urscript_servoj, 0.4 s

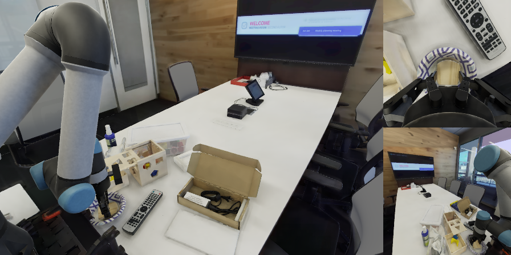R joints -184 -40 151 -200 -90 22, 292 114 30, -1 0 -100, -44 -90 1, 58. Camera 84 -487 650, 69 56 -46, 62 -78 -2
servoj([-3.2062, -0.7009, 2.6342, -3.4982, -1.5700, 0.3906])
rq_move(82)

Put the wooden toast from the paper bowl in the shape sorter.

servoj([-3.2080, -0.9958, 2.6846, -3.2532, -1.5700, 0.3893])
rq_move(135)
